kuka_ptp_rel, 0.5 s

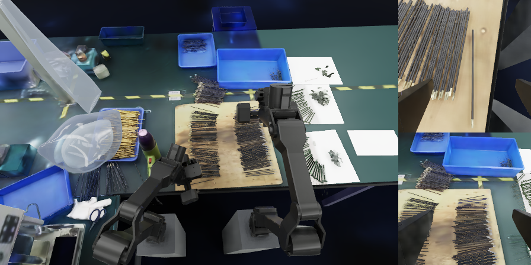R joints -1 70 75 -44 1 -1, 355 -201 301, 78 -2 -62, -2 -100 2, 86. L joints -23 70 31 -33 24 53, 184 42 48, 11 -49 -87, -98 -19 -2, 86. Camera -97 31 910, 51 -2 -86, -5 -100 -1

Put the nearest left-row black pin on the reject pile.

R: GRIP(86.0)
L: PTP_REL {A1 0.23, A2 0.09, A3 0.24, A4 -0.30, A5 0.18, A6 0.22}
L: GRIP(84.5)
